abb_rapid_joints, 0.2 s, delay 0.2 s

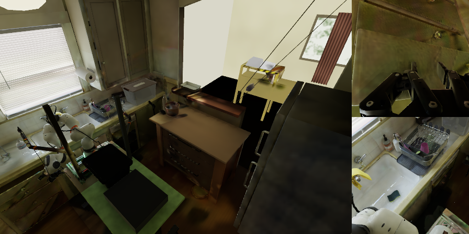R joints 11 68 56 -143 -148 97 140, 170 485 50, 62 45 -65, -51 85 10, 35. Camera -1650 438 1621, 54 -62 -57, -75 -66 0
MoveAbsJ [10.7,67.9,55.5,-142.6,-148.0,97.5,140.4], vmax, fine, tool0;
g_MoveTo 35.4;

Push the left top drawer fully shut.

MoveAbsJ [7.0,62.4,52.1,-137.8,-150.7,108.0,138.9], vmax, fine, tool0;
g_MoveTo 35.5;
